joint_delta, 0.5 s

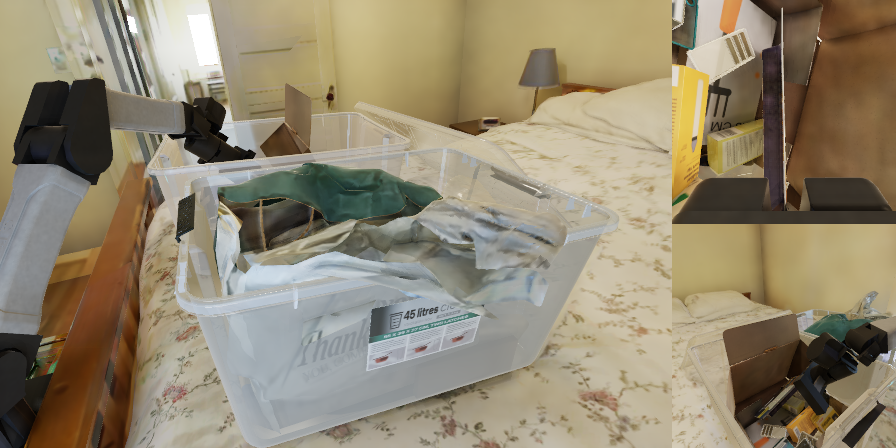R joints 59 137 120 -34 27 -58, 438 -391 97, 24 -68 -70, 20 -67 72, 1. Camera -378 -312 397, 86 -24 -46, -30 -95 -8

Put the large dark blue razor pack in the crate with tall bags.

R505482506543499501499
